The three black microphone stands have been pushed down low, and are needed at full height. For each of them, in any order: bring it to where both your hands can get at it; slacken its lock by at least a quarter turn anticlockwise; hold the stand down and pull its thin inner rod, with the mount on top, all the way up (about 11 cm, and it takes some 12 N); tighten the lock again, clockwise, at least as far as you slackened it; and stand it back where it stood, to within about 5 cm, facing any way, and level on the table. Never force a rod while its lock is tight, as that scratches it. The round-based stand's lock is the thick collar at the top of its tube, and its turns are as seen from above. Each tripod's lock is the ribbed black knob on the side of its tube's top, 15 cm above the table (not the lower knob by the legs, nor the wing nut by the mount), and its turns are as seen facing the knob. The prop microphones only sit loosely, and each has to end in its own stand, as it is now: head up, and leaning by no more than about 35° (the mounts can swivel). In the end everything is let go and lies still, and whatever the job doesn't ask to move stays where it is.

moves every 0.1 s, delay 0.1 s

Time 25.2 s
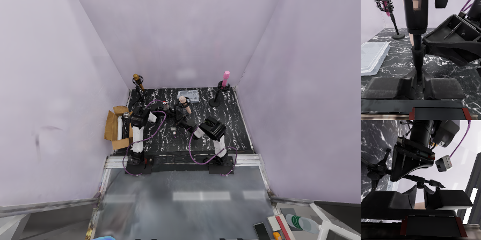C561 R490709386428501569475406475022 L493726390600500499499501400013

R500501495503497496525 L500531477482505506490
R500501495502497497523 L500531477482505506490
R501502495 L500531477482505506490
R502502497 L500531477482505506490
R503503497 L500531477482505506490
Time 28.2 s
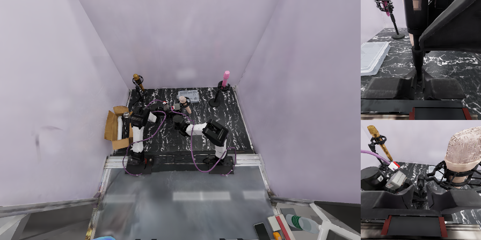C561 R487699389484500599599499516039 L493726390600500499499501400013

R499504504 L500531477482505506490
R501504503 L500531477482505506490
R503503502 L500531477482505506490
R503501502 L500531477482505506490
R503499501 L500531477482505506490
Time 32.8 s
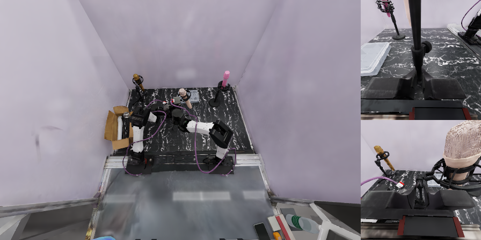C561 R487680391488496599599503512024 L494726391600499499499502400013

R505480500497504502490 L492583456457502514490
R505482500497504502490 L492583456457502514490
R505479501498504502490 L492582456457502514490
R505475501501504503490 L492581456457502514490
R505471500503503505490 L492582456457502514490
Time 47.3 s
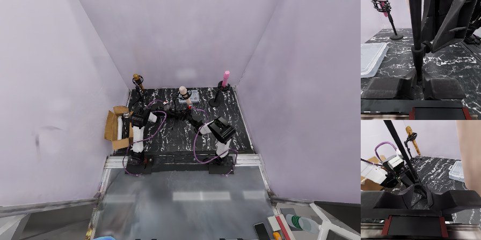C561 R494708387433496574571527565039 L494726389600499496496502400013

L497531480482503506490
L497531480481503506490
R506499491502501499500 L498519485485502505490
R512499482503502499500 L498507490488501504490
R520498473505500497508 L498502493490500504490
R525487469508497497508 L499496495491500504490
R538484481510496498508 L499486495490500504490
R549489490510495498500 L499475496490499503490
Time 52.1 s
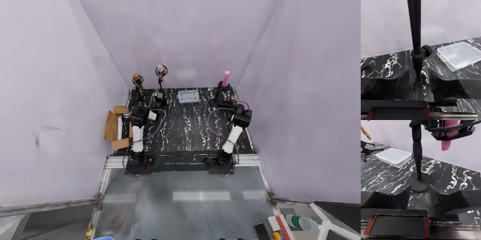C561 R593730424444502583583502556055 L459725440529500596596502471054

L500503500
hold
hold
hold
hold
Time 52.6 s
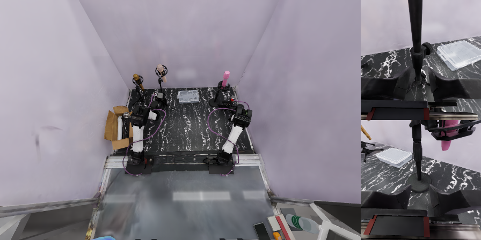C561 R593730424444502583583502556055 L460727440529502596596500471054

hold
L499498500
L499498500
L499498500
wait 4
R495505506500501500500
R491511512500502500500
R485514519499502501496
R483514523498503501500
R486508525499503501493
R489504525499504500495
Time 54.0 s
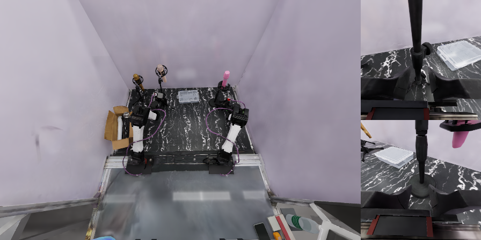C561 R586734429442502581581502558052 L460727440529502596596500471054

R492503522499504501494
R493505519498503501500
R497506512497503501500
R502506507497503501500
R505505502496504501500
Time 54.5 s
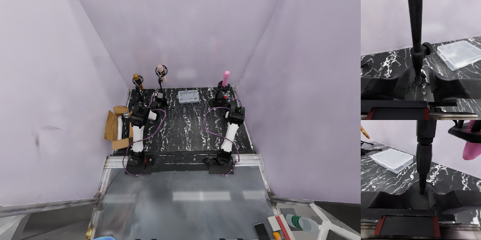C561 R581733436441500581581499559046 L460727440529502596596500471054

R506504502497503501500
R506504502497503501500
R506503502497503501500
R504503501498503501500
R503502501
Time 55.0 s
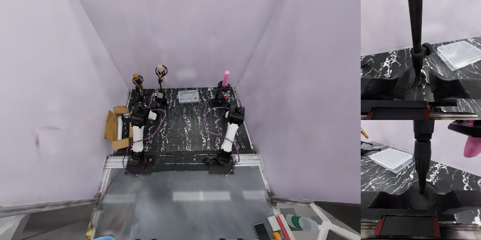C561 R581734437442502582582501558046 L460726440529502596596500471054

hold
hold
hold
hold
R500499500500499500491
R500500500500499500491
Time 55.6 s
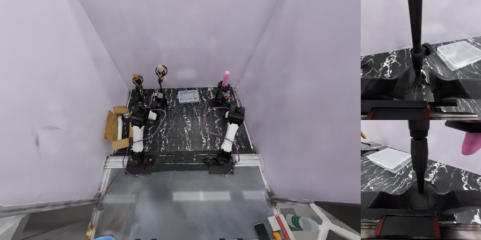C561 R582735437444502583583502556045 L460726440529502596596500471054

R500500500500499500460
R500499500500499500462
R500499500500499500474
R499499500500499501484
R499499500500499501484
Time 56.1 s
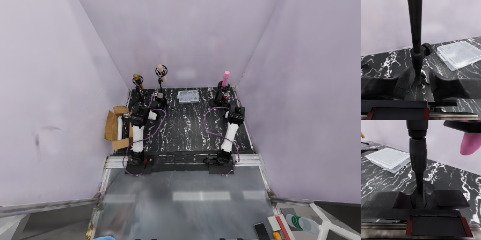C561 R582735437444502583583501556017 L460726440529502596596500471054

R499499500500499501484
R499490500
R499481500
R499464500502499500490
R500446501504500499490
R500447500505500499490
R500450500507500498490
R500451501511499497490
R500452502512499497490
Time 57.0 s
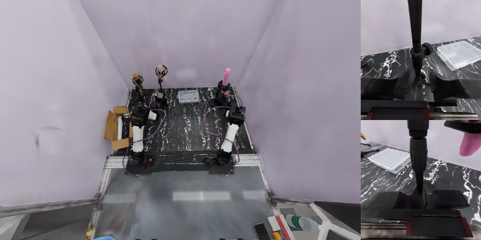C561 R582734437444507583583507555017 L460726440529502596596500471054

R500452502513499496490
R500452502513499496490
R500452502513500496490
R500453502513500496490
R501455503514500495490
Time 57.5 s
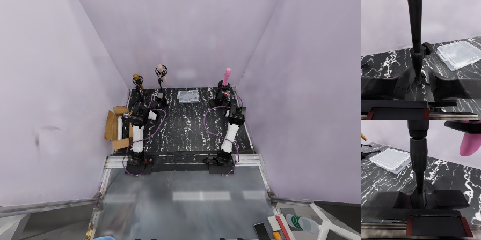C561 R582734436444509582583510555017 L460726440529502596596500471054

R502456506516499494490
R502459507516499494490
R502467506515499494490
R502475506513500495490
R503483505510500496490
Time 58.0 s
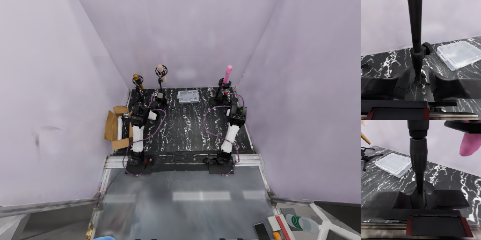C561 R581726436443505582582507556017 L460726440529502596596500471054

R503489505507501497490
R503492504505501498490
R503495504504501498490
R503497504503501499490
R503498504
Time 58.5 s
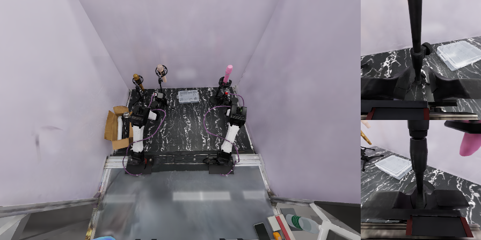C561 R581723437443501582582501557017 L460726440529502596596500471054

R503498503
R502500503
R502502501
R501504501
R501505500
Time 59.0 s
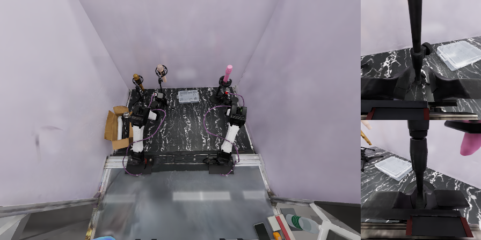C561 R581721437443499582582498557017 L460726440529502596596500471054

R501506500
R501505500
R492505493497499501490 L498495492
R482505486495497501490 L495490483499500501500
R466505473496494501490 L493486472496500502500
R450505460496491501490 L492481468495501502500
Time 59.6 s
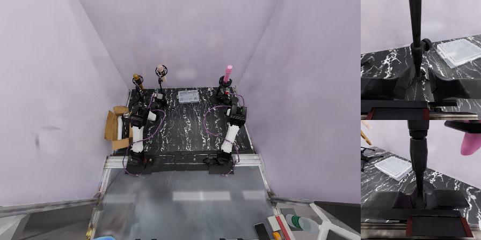C561 R581721437443500582582499557017 L459726436529504596596500471054

R438503452497488501490 L499481462494507502500
R429497452499486500490 L505487457492513503500
R427492457501486500490 L523493455493526503500
R430492460502487500490 L536496456496536503500
R432494465501489500490 L543499460498542502500
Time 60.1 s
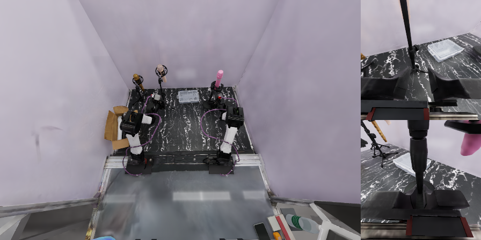C561 R561724423433503574574503567017 L461713421542504591591500458054

R433498468500490500490 L546505460498545501500
R433501473499491500490 L546505459497545501495
R433502476499492500490 L545502459498545500495
R433502478499493500490 L543498464499543500494
R434501479499494500490 L540494469500541499500
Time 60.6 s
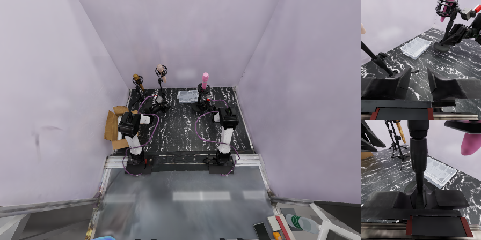C561 R534722415422502562562501578017 L476710408580503560560500420049

R435500481500494500490 L537500479499534499500
R436499484500494500490 L534511485496527500500
R443500488501494500490 L530520494494517501500
R450501493503495500490 L530521499493510501500
R468511498502498500490 L521519502493505501500
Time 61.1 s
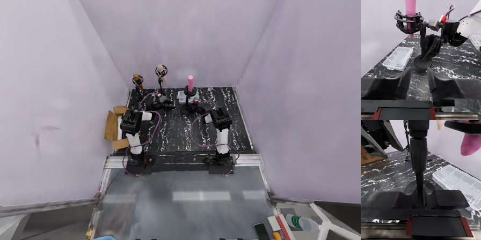C561 R508721408414500551551500586017 L488705402595498530530505405048

R483525499501500500490 L513517504493502501500
R497539501498502499490 L506516505493500502500
R502545501497503499490 L504516506493499502500
R502541500496503499490 L504516506493500502500
R501534499498502499490 L503515506494500501500
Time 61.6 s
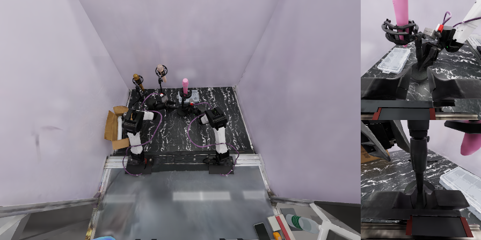C561 R501728407412501548548500588017 L491706402596498527527504404048

R501526498498502499490 L503514504494500501500
R501522497498501499490 L502512501495499501500
R502528493493501497490 L502506500497499501500
R503540488488500495490
R505556482482500493490
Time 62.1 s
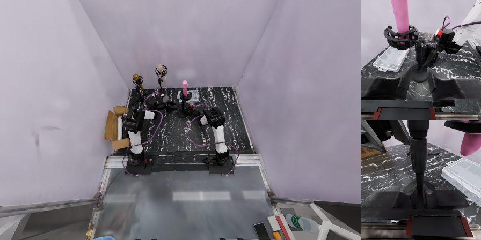C561 R502734407413504549549503587017 L492710403597501526526499403048

R507571477476500491490 L499498502
R507571477476500491490 L499498501
R507569477476501492490 L499498501
R507569477475501492490 L499498501
R507569476475501492490 L499498500
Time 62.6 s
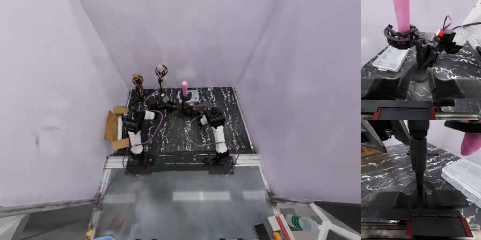C561 R502735407413503549549501587017 L492710403596502527527499404048

R507569476475501492490 L499498500
R507569476475501492490 L499498500
R507568477475501492490 L499498500
R507567477474501492490 L499498500
R507566477474500491490 L499498500
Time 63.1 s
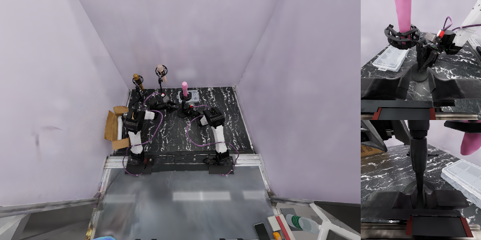C561 R502735407413501549549500587017 L492710403596502527527499404048

R507566477473500491490 L499498500
R507566477473500491490 L499498500
R507566477473500491490
R507566477473500490490
R507566477473500490490
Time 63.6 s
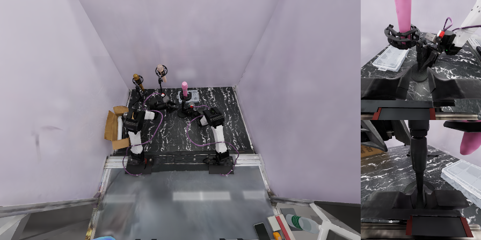C561 R502735407413500550550500587017 L492710403596502527527499404048

R507566477473500490490
R507566477473500490490 L507502500500505500500
R507566477473500490490 L514505501500509500500
R507566477473500490490 L522509505499513500500
R507566477473500490490 L529518506497515501500
R507566477473500490490 L533523502495515501500
R507566477473500490490 L532523499495513502500
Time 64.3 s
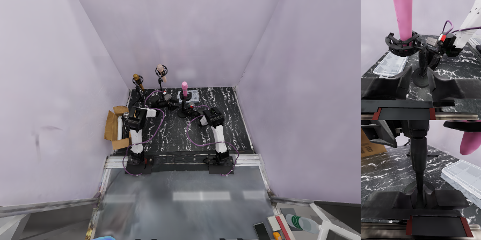C561 R502735407413500550550500587017 L497709407598499519519503402048

R507566477473500490490 L528518497495510502495
R507566477473500490490 L523514498496508501495
R507566477473500490490 L515513497496506501500
R507566477473500490490 L509515496496504502500
R507566477473500490490 L505515495495503502500
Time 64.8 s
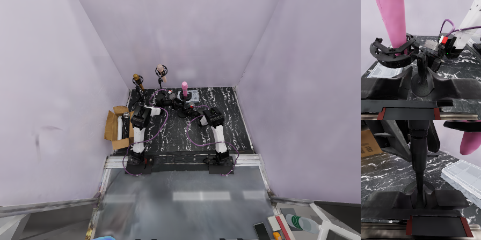C561 R502735407413500550550500587017 L506710408599499511511503401043

R507566477473500490490 L504514496495503502500
R507566477473500490490 L504514496495503502500
R507566477473500490490 L504514496495503502500
R507566477473500490490 L504513496496503502500
R507566477473500490490 L503509496497502501500
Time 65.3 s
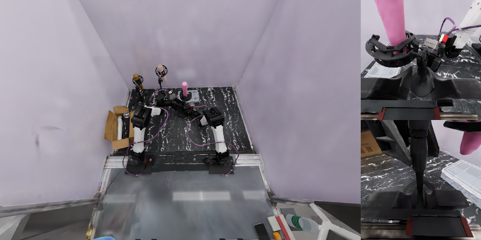C561 R502735407413500550550500587017 L506712408600500510510501400043

R507566477473500490490 L502504498
R507566477473500490490
R507566477473500490490
R507566477473500490490
R507566477473500490490
R507566477473500490490
R506554482477500491490 L500499501501500500487
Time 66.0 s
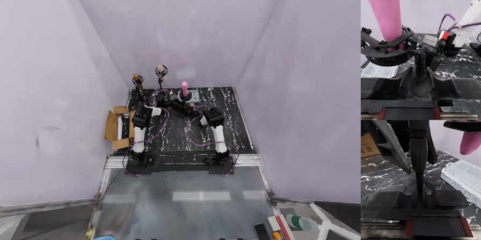C561 R502735407413500550550500587017 L507714407600501508508499400043

R505543488481500493490 L500499501501500500487
R505543488481500493490 L500499501501500500461
R505544488481500493490 L499500500500500500470
R505544487481500493490 L499500502500499500477
R505544488481500493490 L499500502500498500477
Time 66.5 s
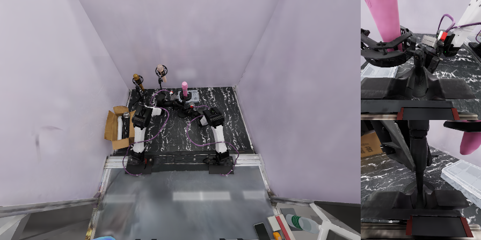C561 R502735407413500550550500587017 L507714406600501507507499400024

R505544487481500493490 L499500502500498500477
R505544487481500493490 L498498512501485499490
R505544488481500493490 L496495521503472498490
R504543488481500493490 L491495524502456498490
R504543487481500493490 L486495527502444499490
R503541487482499493490 L481497525501438500490
R503541487482499493490 L477498523500436500490
R503541486482498493490 L477499518500438501490
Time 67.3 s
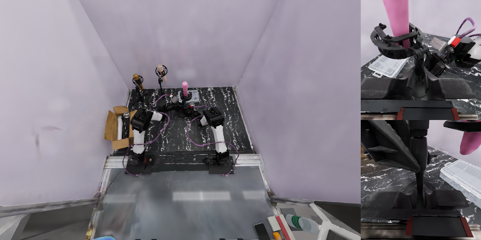C561 R502735407414500551551500586017 L507714408588500547547499412024

R502541485482498493490 L477501512500441501490
R502541485482497493490 L485501505500456501490
R501541484482497493490 L494501497500470501490
R500541484482497493490 L494501496500483502490
R500541484482497493490 L494501497500491502490
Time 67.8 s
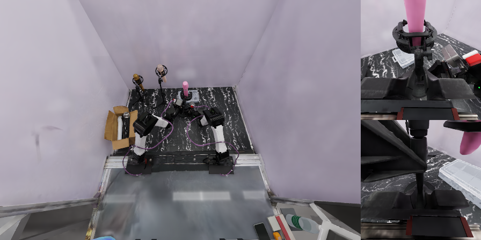C561 R503735408415500552552500585017 L506714409553501585585499447024

R501541485482497493490 L495501497500496502519
R501541485482497493490 L497501497500498502519
R501541485482497493490 L497501497500498502518
R501541485482497493490 L498500497
R501541485482497493490 L499499496
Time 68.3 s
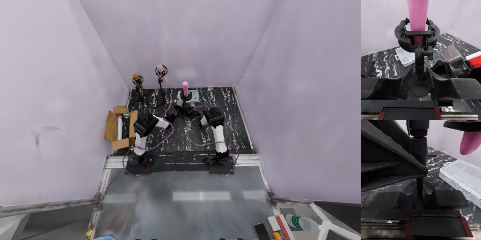C561 R503735408414500552552500586017 L505715409548502588588500452042

R501541485482497493490 L498498497
R501541485482497493490 L498497498
R501541485482497493490 L508495492501514499500
R501541485482498493490 L518494485501528498500
R501541485482498493490 L518494480500543498500
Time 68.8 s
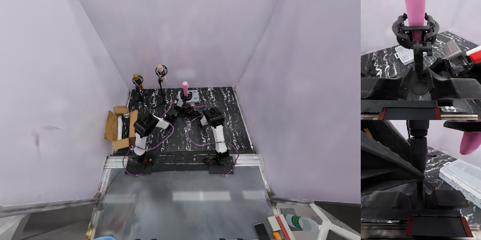C561 R503735408414500552552500586017 L506717407551504586586502449042

R501541485482497493490 L514492479500553498500
R501541485482497493490 L510492477499558498500
R501541485482497493490 L508493475498559498500
R501541485482497493490 L508491480499557497500
R501541485482497493490 L506497483498555498500
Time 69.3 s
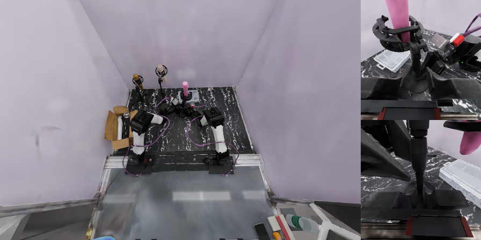C561 R503735408414500552552500586017 L507714406587503549550500413042

R501541485482497493490 L504508491498543500500
R501541485482497493490 L500510499497531501500
R501541485482497493490 L500509497497519501500
R501541485482498493490 L499508497497512501500
R501541485482498493490 L499508495497508501500
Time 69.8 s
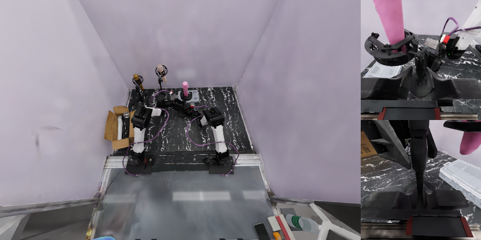C561 R503735408414500552552500586017 L508712407599500514514502401042

R501541485482497493490 L499509497497505501500
R501541485482497493490 L499508500497504501500
R501541485482497493490 L499508501497503501500
R501541485482497493490 L499508501497502501500
R501541485482497493490 L500506500
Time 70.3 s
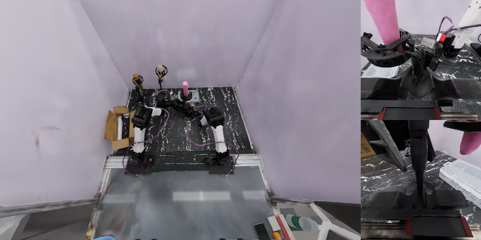C561 R503735408414500552552500586017 L508713406600500508508501400042

R501541485482497493490 L499503500
R501541485482498493490
R501541485482498493490 L499499502
R501541485482497493490 L499499502
R501541485482497493490
R501541485482497493490
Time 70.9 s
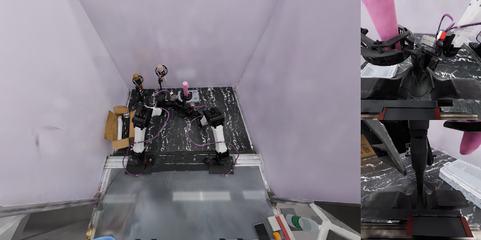C561 R503735408414500552552500586017 L508714406600501507507499400042

R501541485482497493490
R501541485482497493490
R501541485482497493490 L501500502500501500492
R501541485482497493490 L502500503500502500492
R501541485482498493490 L502500503500502500460
R501541485482498493490 L501501501500502500465
R501541485482497493490 L500501499499501500477
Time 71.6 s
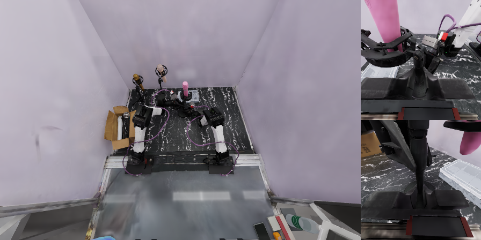C561 R503735408414500552552500586017 L509714407600501506506500400024

R501541485482497493490 L500501499499501500477
R501541485482497493490 L500501499499501500477
R501541485482497493490 L498499510501488499490
R501541485482497493490 L496496520502474499490
R501541485482497493490 L491496523502458498490
R501541485482497493490 L486496527501444498490
R501541485482497493490 L480497527501436499490
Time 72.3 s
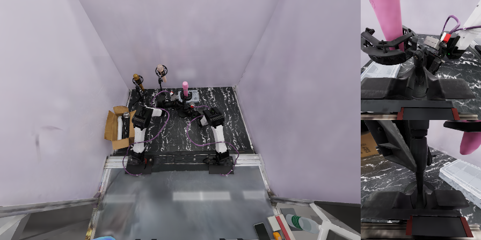C561 R503735408414500552552500586017 L508714407598500520520500402024

R501541485482497493490 L477498525500435500490
R501541485482498493490 L477500520499436500490
R501541485482498493490 L476501515499438501490
R500541484482497493490 L484502507499453501490
R500541484482496493490 L492502499499467501490
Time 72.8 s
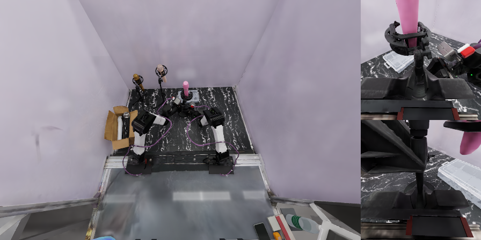C561 R504735409416500554554500584017 L508714410568501573573500432024

R500541483482496493490 L492502497499480501490
R499541483482496493490 L492502497499488501490
R499541483482496493490 L493502497500493501517
R499541484482496493490 L494502497500495501517
R500541484482496493490 L494502497500496501516
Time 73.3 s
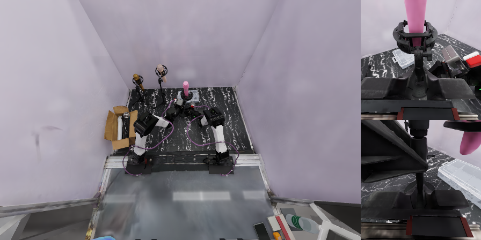C561 R503735408415499553553500585017 L507714410553501585585500447031

R499541484482496493490 L496501496500497501500
R499541484482496493490 L498500495
R498541483482496493490 L500497496
R499541484482496493490 L500495498
R499541484482496493490 L505492492501511499500
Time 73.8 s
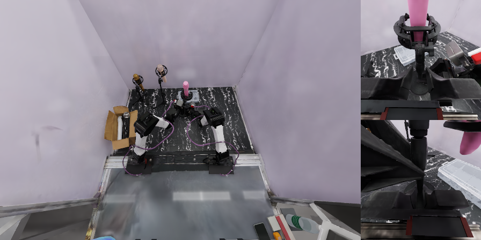C561 R503735408415499553553500585017 L506716409550503587587500450040

R499541484482496493490 L510491484501522499500
R499541483482496493490 L507487478500534499500
R499541483482496493490 L503480475500543498500
R499541484482496493490 L497474479500545498500
R499541484482496493490 L496472481500545498500
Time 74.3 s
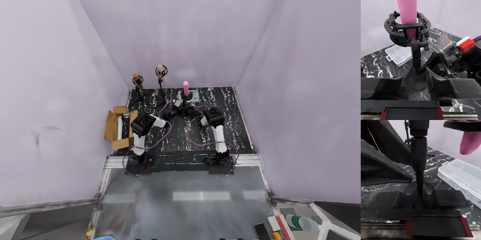C561 R503735408415499553553500585017 L505715405569505572572500431040

R499541484482496493490 L498475485500540499500
R499541484482496493490 L500473491501535498500
R499541484482496493490 L501471497503525498500
R499541484482496493490 L500475501503517498500
R499541483481496493490 L500486500501511499500
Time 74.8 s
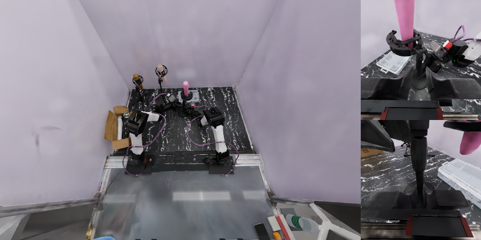C561 R503735408415499553553500585017 L502707406590502544544499410040

R499541483482496493490 L501492499500508500500
R499541483482496493490 L500495500500506500500
R499541483482496493490 L500496501500504500500
R499541484482496493490 L500494502501503499500
R499541484482496493490 L499494503
